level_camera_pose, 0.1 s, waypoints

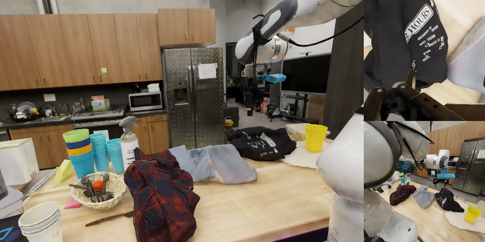R 315 193 782, -1 100 0, -68 0 -73, 89. Camera 418, -2 25 97, 100 7 0
R579548445499600500432500427089

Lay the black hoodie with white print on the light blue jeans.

R591550455500600500433500425089
